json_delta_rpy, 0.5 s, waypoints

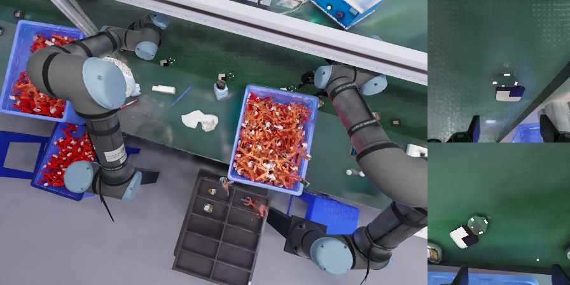R 641 -302 66, -29 32 -90, -19 -94 -27, 88. L 638 608 54, -12 73 -67, -99 -15 1, 67. Camera 149 1 1008, 15 4 -99, 29 -96 0

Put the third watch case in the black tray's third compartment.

{"right": {"position": {"x": -22.9, "y": 166.2, "z": -14.7}, "rotation": {"roll": -15.1, "pitch": 5.2, "yaw": 15.7}}, "left": {"position": {"x": -0.1, "y": -0.1, "z": -0.2}}}
